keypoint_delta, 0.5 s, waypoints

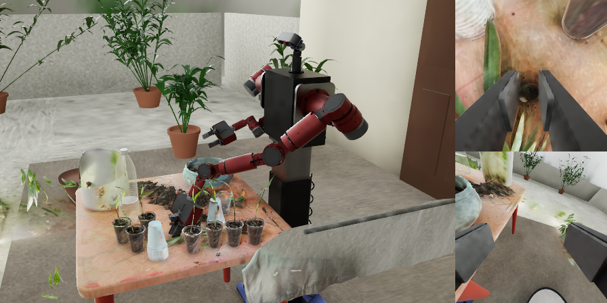R -111 743 2210, -88 36 -32, -43 -29 85, 78. L -209 859 1413, -44 86 -26, -50 0 87, 19. Camera 879, 0 34 94, 100 0 0

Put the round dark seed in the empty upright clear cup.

L516445515515504491494504524
